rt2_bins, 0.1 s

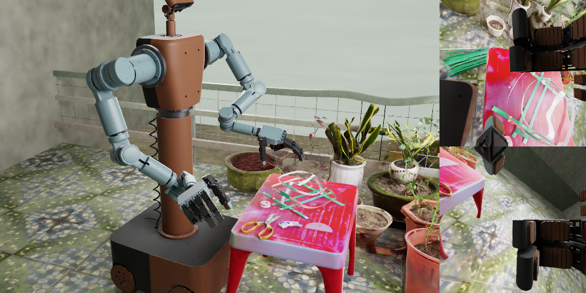R 465 -437 191, 65 25 -72, -27 96 9, 145, tips -79 -43 124, -125 -204 92, -101 -217 86, -14 -82 62, 5 -92 53. L 410 203 153, -9 6 -99, 84 54 -4, 146, tips -81 47 121, -118 210 87, -92 221 83, -12 82 61, 8 91 52. Base. Camera 1070 -1583 902, -44 83 -34, 88 47 0

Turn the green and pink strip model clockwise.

0 128 128 128 128 128 128 1 128 128 128 128 128 128 128 128 128 128 128 128 128 128 128 128 128 128 128 128 128 1 128 128 128 128 128 128 128 128 128 128 128 128 128 128 128 132 129 127
